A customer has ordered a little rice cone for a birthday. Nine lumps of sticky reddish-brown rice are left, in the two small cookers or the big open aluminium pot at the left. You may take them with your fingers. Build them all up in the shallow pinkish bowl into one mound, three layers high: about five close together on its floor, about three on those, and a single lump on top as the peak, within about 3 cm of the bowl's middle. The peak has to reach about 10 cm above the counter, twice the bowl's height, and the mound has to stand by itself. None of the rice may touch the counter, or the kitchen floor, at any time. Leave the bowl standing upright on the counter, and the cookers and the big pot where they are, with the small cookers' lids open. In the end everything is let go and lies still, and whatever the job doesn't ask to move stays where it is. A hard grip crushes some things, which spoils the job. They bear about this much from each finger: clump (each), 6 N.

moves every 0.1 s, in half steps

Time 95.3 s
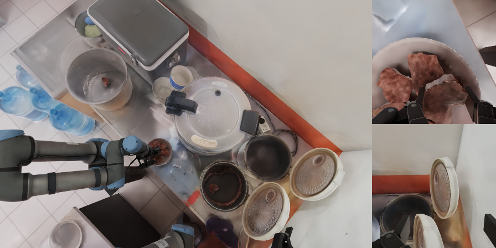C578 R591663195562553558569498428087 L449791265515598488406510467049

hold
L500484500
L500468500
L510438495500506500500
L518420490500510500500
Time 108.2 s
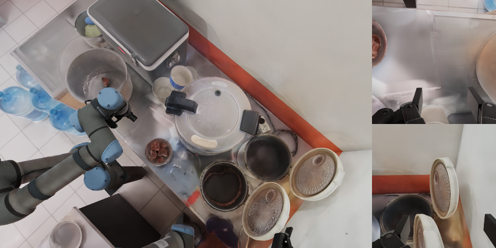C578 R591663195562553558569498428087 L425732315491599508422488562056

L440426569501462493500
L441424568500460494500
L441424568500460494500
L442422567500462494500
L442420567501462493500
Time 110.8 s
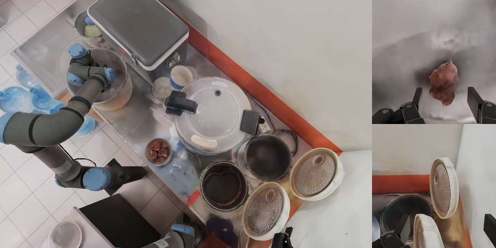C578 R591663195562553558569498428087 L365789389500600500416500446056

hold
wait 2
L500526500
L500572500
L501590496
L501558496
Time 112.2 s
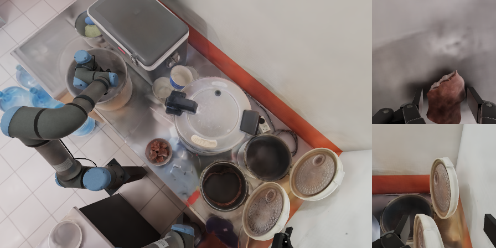C578 R591663195562553558569498428087 L365801388500600500416500446048

L500500500500500500478
L500498500500500500494
hold
hold
L500482500
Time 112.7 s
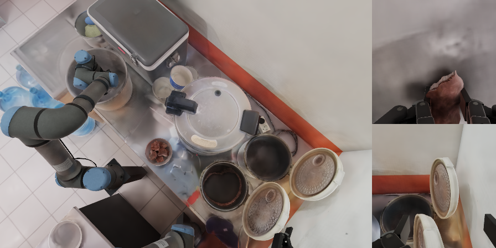C578 R591663195562553558569498428087 L365801388500600499416500445034

L500468500
L506436497
L511416491501498501500
L522396480501494501500
L526394472503492503500
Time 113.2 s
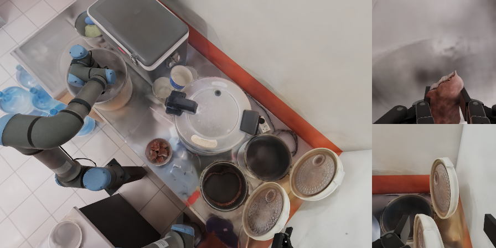C578 R591663195562553558569498428087 L368785386500600500417499444034

L536396462503490503500
L540402458502492504500
L547410448500490503500
L548412446500492503500
L554416443501490501500
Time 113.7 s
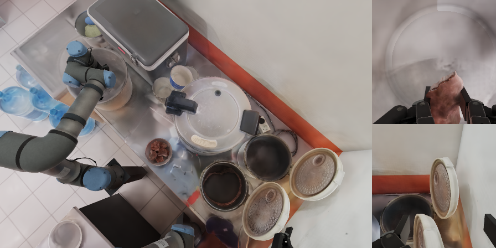C578 R591663195562553558569498428087 L378763375497600500422498438034

L557418443501492501500
L559422440501490501500
L558424439502492504500
L561426439502492504500
L562426440500492503500
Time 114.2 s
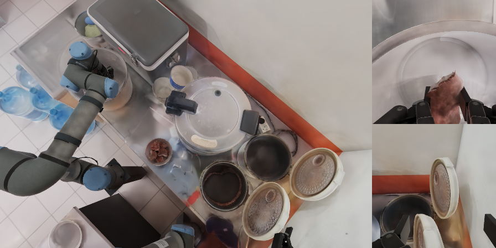C578 R591663195562553558569498428087 L392745361495600501426497433034

L562424443501490501500
L562422443501490501500
L539450465501494501500
L517478485
hold
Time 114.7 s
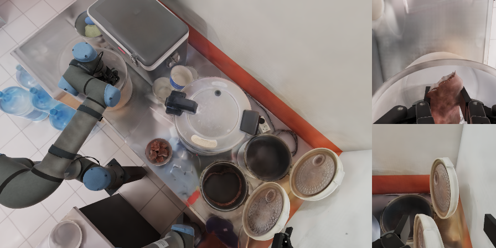C578 R591663195562553558569498428087 L401734353494600501429497429034

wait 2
L508502497500504500500
L536510482500512500500
L578522458501526499500
L614534432501540496500
L636544406501552496500
L647554380500560494500
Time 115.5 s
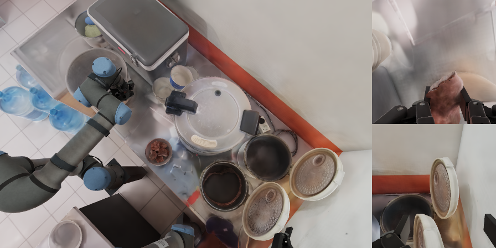C578 R591663195562553558569498428087 L423741339497600503413499451034

L648562356500566494500
L637568338500570492500
L620572327498572493500
L596574323498572493500
L572572328498570493500
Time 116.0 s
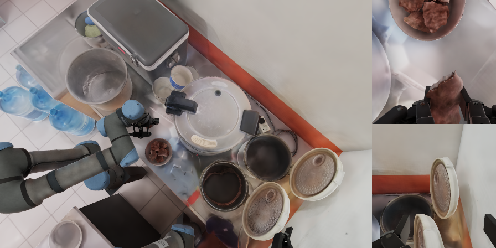C578 R591663195562553558569498428087 L451757301504600502400503506034

L548570339498564493500
L529562359498558496500
L515554382498548496500
L506542412498538496500
L501526446499522499500
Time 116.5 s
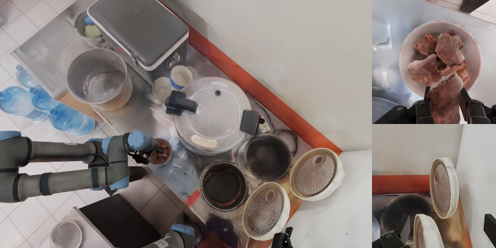C578 R591663195562553558569498428087 L457770273507600498411507544034

L499512477500510500500
L498502496
hold
hold
hold
L503518500499502499500
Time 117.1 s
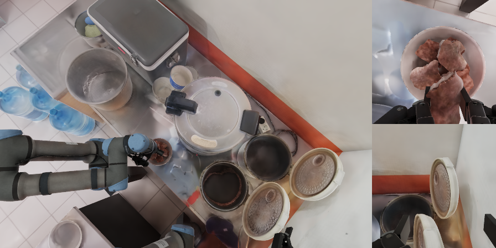C578 R591663195562553558569498428087 L457771272508600498412507547034

L504556498496508499500
L504590496493514499500
L498584496494514500500
L497544497497508500500
L499512499
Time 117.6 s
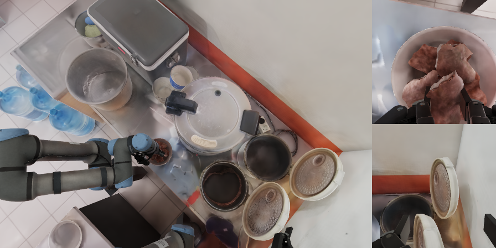C578 R591663195562553558569498428087 L457784271508600494416510553034

hold
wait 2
L500502500499500501509
L500500500499500501509
L500500500500500500509
hold
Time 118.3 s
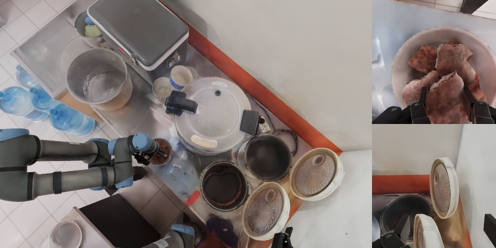C578 R591663195562553558569498428087 L457784271508600494416510553043

L500484500
L500470500
L501438501
L501420501
L509398514506500508526
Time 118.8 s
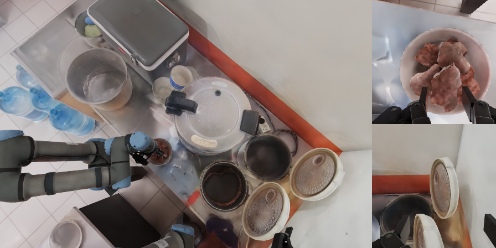C578 R591663195562553558569498428087 L457773271507600494416509553044

L515392525512500519526
L527398545510500515526
L533412553504500507514
L522450538
L509480514
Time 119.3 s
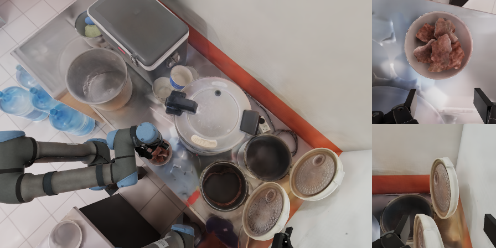C578 R591663195562553558569498428087 L462754280500600499415500553070

hold
hold
hold
hold
hold
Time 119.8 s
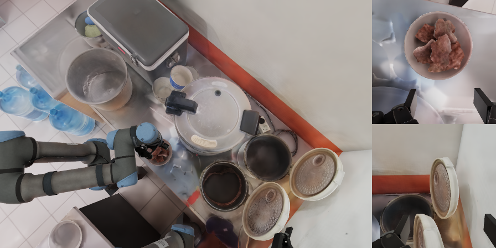C578 R591663195562553558569498428087 L462754280499600499415500553070

hold
hold
hold
hold
hold
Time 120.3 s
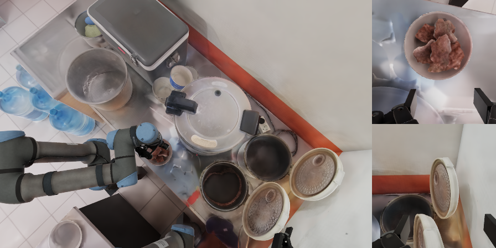C578 R591663195562553558569498428087 L462754280499600499415500553070

hold
hold
hold
